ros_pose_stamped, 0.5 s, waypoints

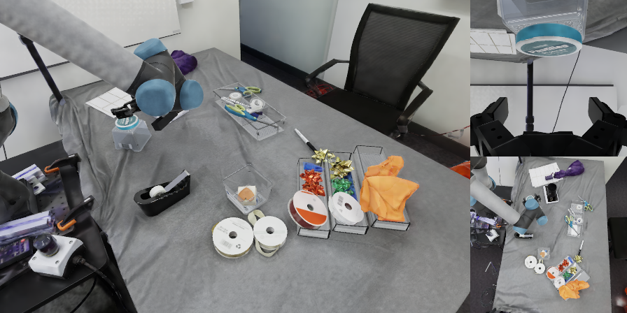R 404 106 160, -48 82 -31, -87 -50 0, 85. Camera 286 -715 599, 40 62 -68, 82 -57 -4
pose: {position: {x: 0.4038, y: 0.1060, z: 0.1604}, orientation: {x: -0.702, y: 0.405, z: 0.508, w: 0.293}}
gripper: {position: 0.0849}

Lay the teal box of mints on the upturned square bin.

pose: {position: {x: 0.4066, y: 0.1002, z: 0.1803}, orientation: {x: -0.734, y: 0.424, z: 0.458, w: 0.266}}
gripper: {position: 0.0850}
